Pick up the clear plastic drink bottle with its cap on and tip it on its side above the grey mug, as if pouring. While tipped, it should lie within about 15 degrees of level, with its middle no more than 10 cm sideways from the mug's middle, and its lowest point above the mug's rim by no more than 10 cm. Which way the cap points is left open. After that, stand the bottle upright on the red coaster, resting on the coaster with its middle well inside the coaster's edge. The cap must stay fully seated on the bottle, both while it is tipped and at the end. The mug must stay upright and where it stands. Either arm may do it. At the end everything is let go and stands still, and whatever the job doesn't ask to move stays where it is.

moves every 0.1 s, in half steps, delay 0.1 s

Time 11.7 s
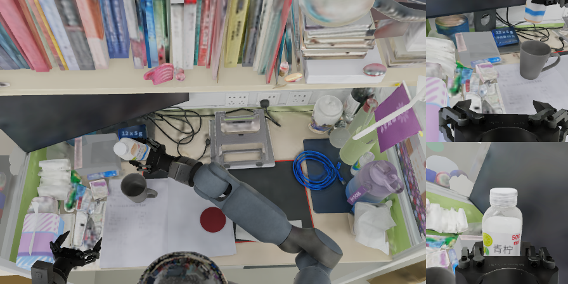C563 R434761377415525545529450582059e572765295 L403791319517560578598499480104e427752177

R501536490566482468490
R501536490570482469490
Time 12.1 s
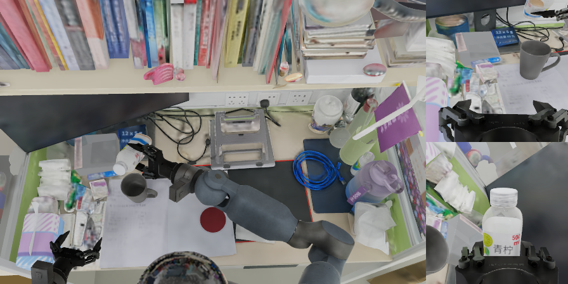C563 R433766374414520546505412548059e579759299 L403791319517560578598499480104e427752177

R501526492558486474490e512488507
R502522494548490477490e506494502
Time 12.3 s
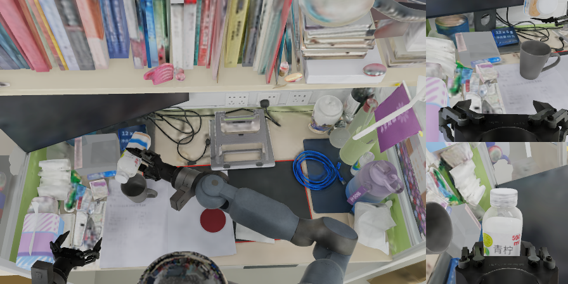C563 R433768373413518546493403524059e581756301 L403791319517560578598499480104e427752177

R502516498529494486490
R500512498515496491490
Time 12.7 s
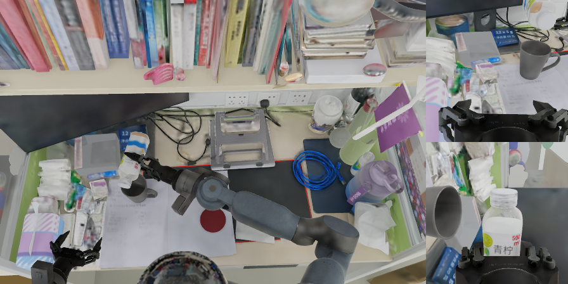C563 R433769372412517545483401503059e582755301 L403791319517560578598499480104e427752177

R504510502
R504510502
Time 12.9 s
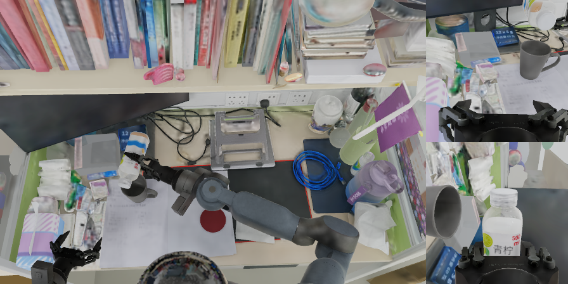C563 R433769372412516545483401503059e582755301 L403791319517560578598499480104e427752177

R502508500
R502508502
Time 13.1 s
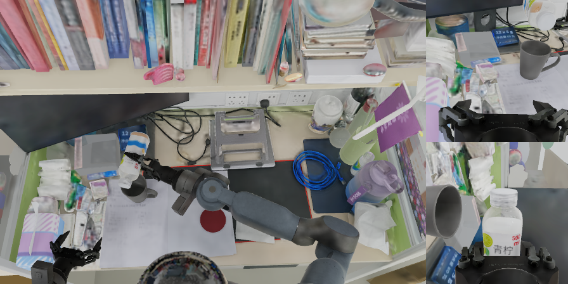C563 R433770372412516546483401503059e582755301 L403791319517560578598499480104e427752177

R502506502
hold
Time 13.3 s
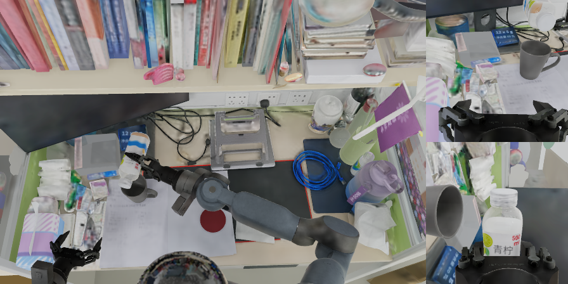C563 R433770373413516546483401503059e582755301 L403791319517560578598499480104e427752177

hold
hold
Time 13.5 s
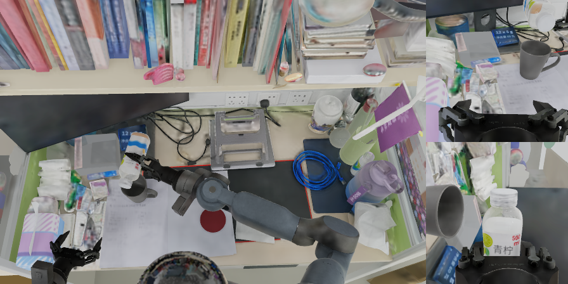C563 R433770373413517546483402503059e582755301 L403791319517560578598499480104e427752177

hold
R511496493488500505490
R523494488475500508490
R542488475459502517490
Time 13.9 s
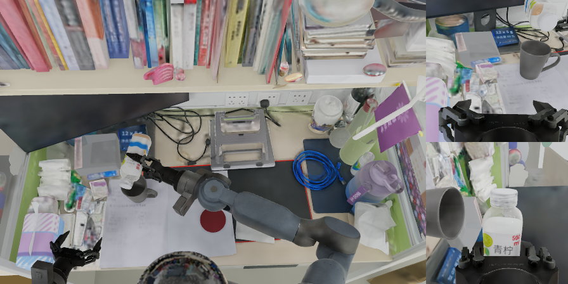C563 R435771372412518545485402510059e583755300 L403791319517560578598499480104e427752177

R555484464444504524490
R565490456438506526490
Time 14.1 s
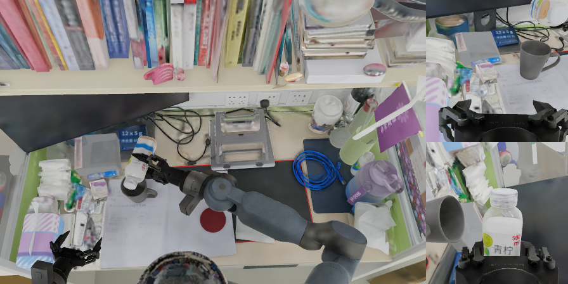C563 R440770369412519543492404528059e587755296 L403791319517560578598499480104e427752177

R569490455436506526490e549508427
R573496451434506526490e549506423
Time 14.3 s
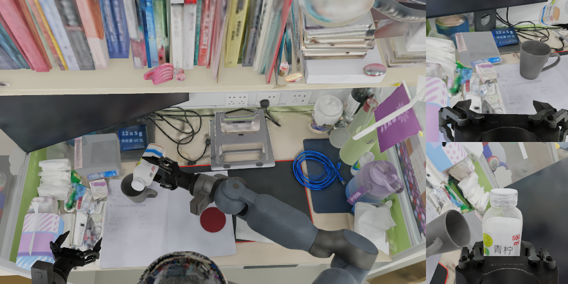C563 R447770365411521540502413550059e593756290 L403791319517560578598499480104e427752177

R575496451434508526490
R577504451434508522490
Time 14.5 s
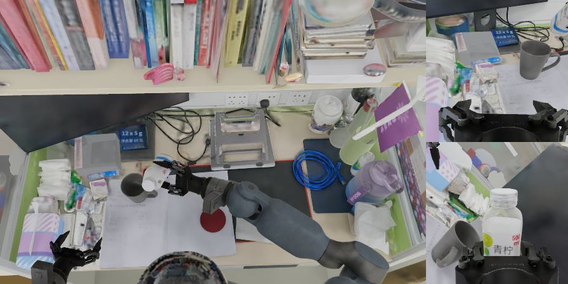C563 R455770360410523537511429570059e598756282 L403791319517560578598499480104e427752177

R580506449437508520490
R586514448437508518490
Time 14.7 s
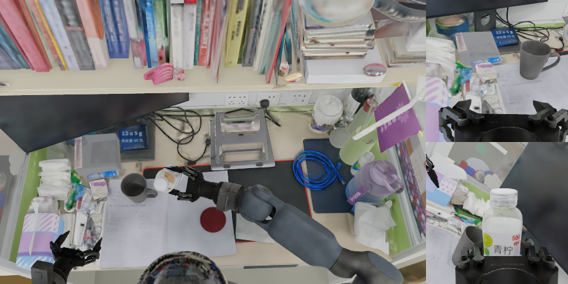C563 R463771355409524534519450585059e604753275 L403791319517560578598499480104e427752177

R588520444439508518490e552464419
R596534442447506514490e550456419
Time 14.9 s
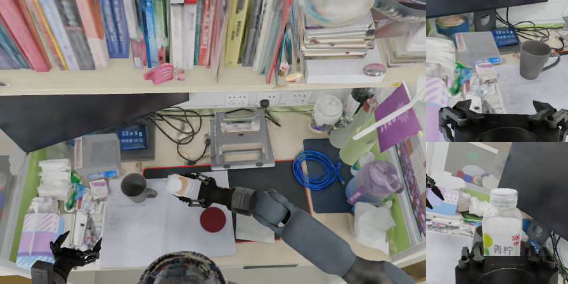C563 R472773350409526531524473593059e610749268 L403791319517560578598499480104e427752177

R602546437453502511490
R588552450474496504490
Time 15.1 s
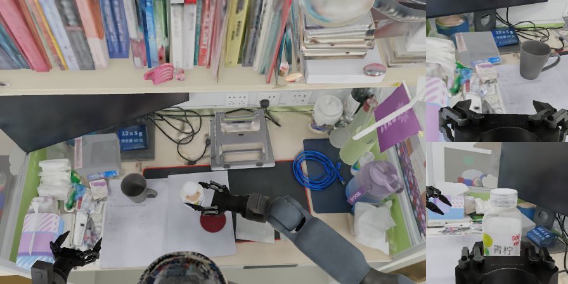C563 R482777343408527527526493596059e615744260 L403791319517560578598499480104e427752177

R569556465492492501490
R539540481498494502490
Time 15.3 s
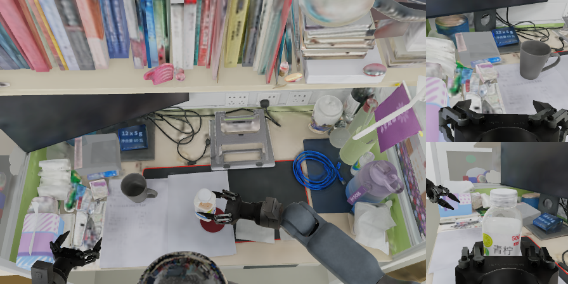C563 R491782338407527523524500597059e619739256 L403791319517560578598499480104e427752177

R523528492
R508510497
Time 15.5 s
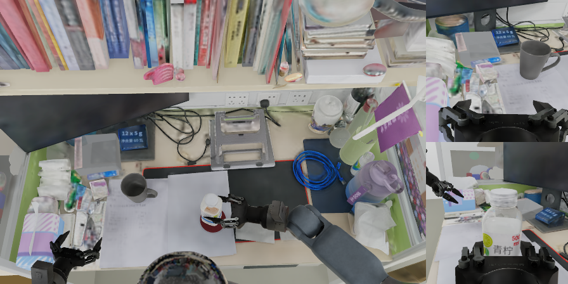C563 R494786337406527522523500597059e620737254 L403791319517560578598499480104e427752177

R502504496
hold
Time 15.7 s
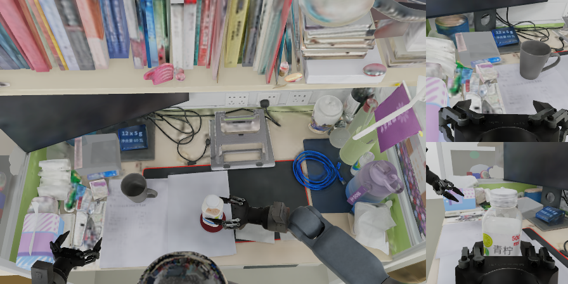C563 R495788336406527522523501597059e620737254 L403791319517560578598499480104e427752177

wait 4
R500508500
R502518500500498500490
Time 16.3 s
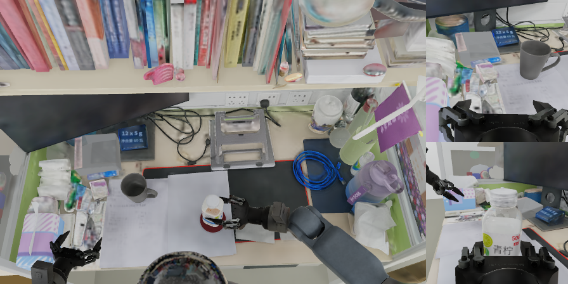C563 R495788336406527522522500597059e620737254 L403791319517560578598499480104e427752177

R504524500
R504520504
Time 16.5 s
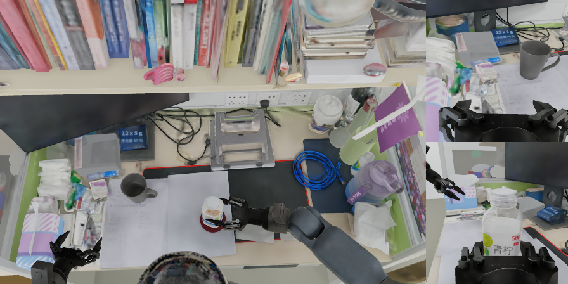C563 R495790336406527521522500598059e619738254 L403791319517560578598499480104e427752177

R502514502
R500510502
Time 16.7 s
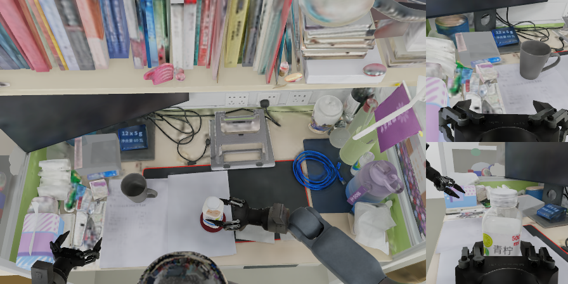C563 R495791336406527521522500598059e619739254 L403791319517560578598499480104e427752177

R500506502
hold
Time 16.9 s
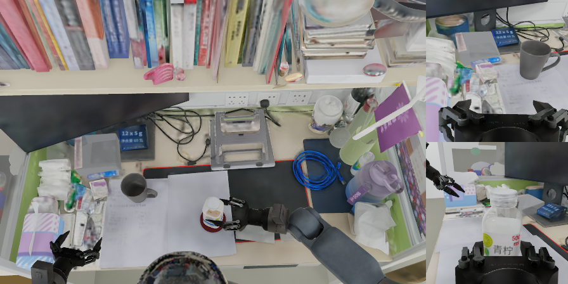C563 R495792336406527521522500598059e619739254 L403791319517560578598499480104e427752177

hold
hold
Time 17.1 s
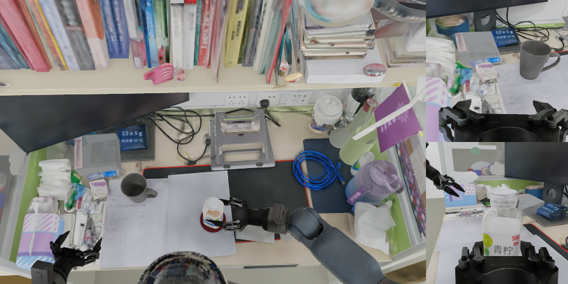C563 R495792336406527521522500598059e619740254 L403791319517560578598499480104e427752177

R500500502502500500524
R500500500502500500524
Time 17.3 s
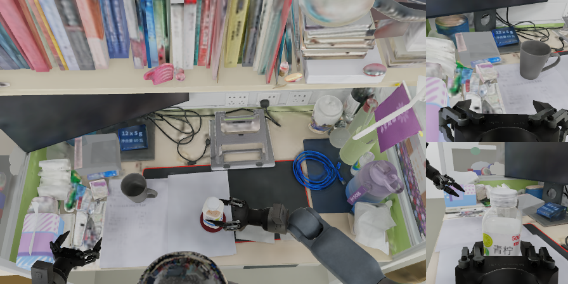C563 R495792336406527521522500598059e619740254 L403791319517560578598499480104e427752177

R500500500500500500521
R502500500500500500507
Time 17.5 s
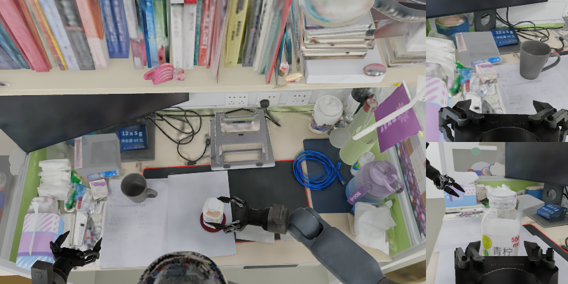C563 R495792336406527521522500598078e619740254 L403791319517560578598499480104e427752177

hold
hold
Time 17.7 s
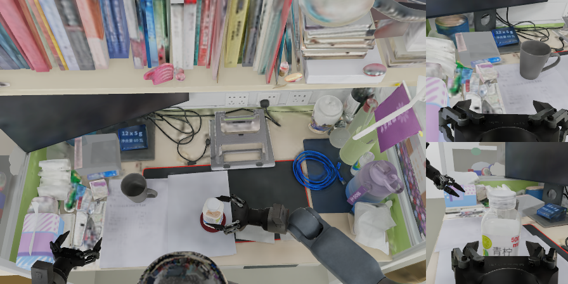C563 R495792336406527521522500598081e619740254 L403791319517560578598499480104e427752177

hold
hold
R516496497500500500521
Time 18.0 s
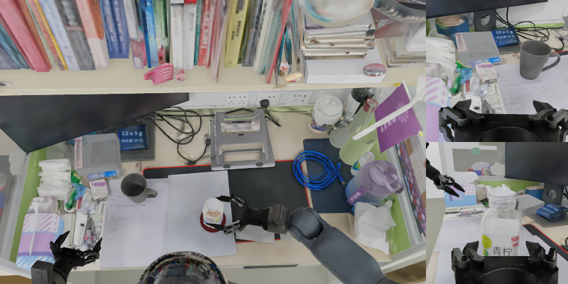C563 R495792336406527521522500598082e619739254 L403791319517560578598499480104e427752177

R533490492500500500521
R565476486500500498515
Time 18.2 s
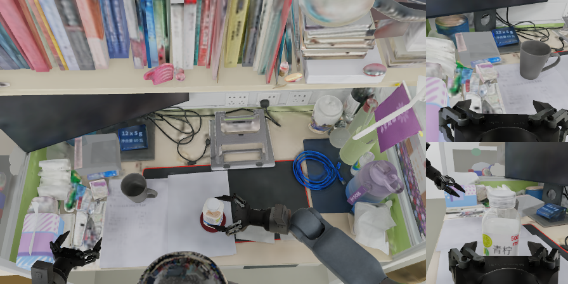C563 R498792336406527521522500598093e620737254 L403791319517560578598499480104e427752177

R588464480
R583464482
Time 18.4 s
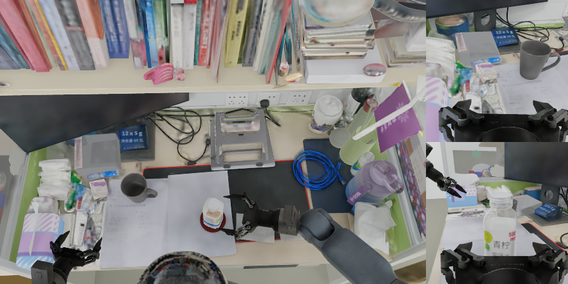C563 R505789334406527521522500598102e623730252 L403791319517560578598499480104e427752177

R565470482
R537478486e513454491
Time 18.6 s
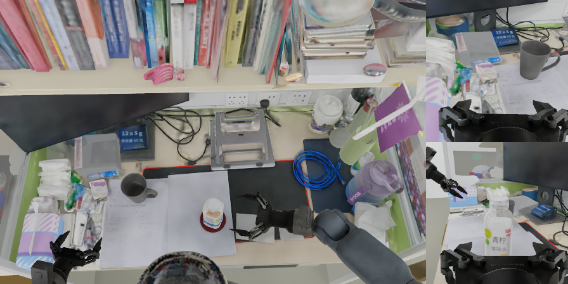C563 R514785333406527521522500598102e627720251 L403791319517560578598499480104e427752177

R518488493e505478492
R504494494
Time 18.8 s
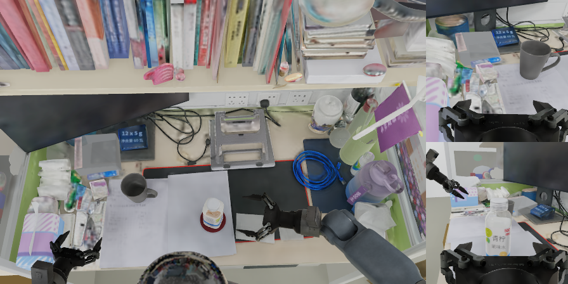C563 R517783332406528521522500598102e628716250 L403791319517560578598499480104e427752177

hold
R498498498
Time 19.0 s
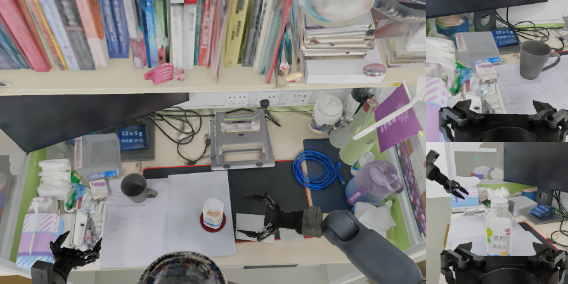C563 R518783332406528521522500598102e628715250 L403791319517560578598499480104e427752177

R498498498
R498498500
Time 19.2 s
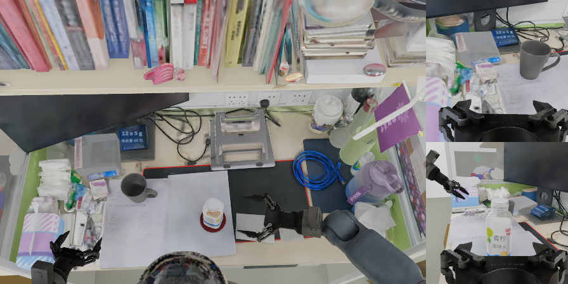C563 R518783332406528521522500598102e628715250 L403791319517560578598499480104e427752177

hold
hold
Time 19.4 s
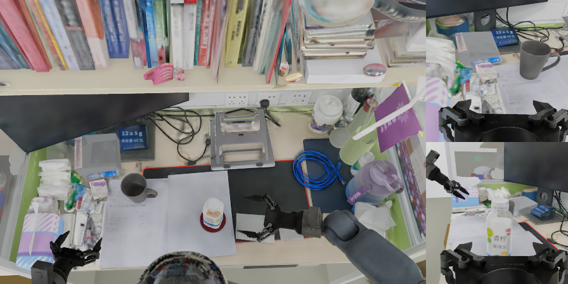C563 R518783331406528521522500598102e628715250 L403791319517560578598499480104e427752177

hold
hold
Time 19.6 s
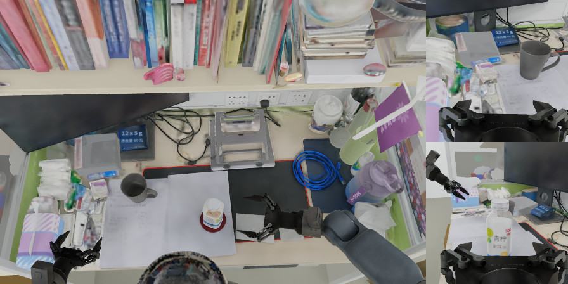C563 R518783331406528521522500598102e628715250 L403791319517560578598499480104e427752177

hold
hold
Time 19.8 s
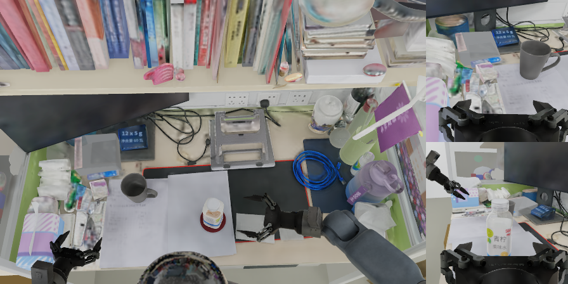C563 R518783332406527521522500598102e628715250 L403791319517560578598499480104e427752177

hold
hold
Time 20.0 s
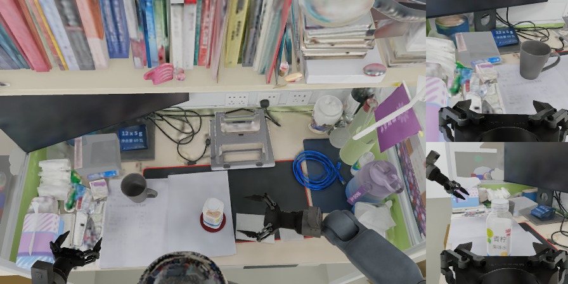C563 R518783332406527521521500598102e628715250 L403791319517560578598499480104e427752177

hold
hold
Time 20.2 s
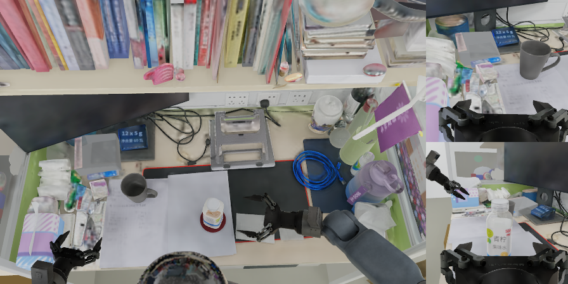C563 R518783332406527521521500598102e628715250 L403791319517560578598499480104e427752177

done
